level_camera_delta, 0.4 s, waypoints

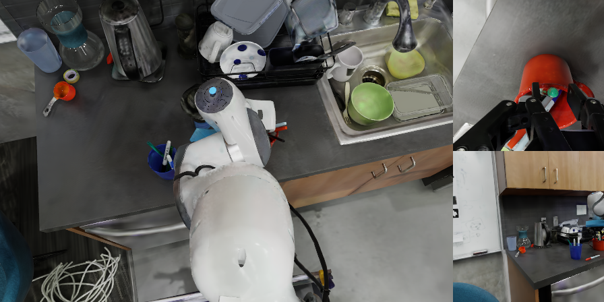R 68 831 359, 26 95 16, -70 7 71, 36. Camera 932, 1 93 36, 100 -1 0

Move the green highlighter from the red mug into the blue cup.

R500499500499500500464
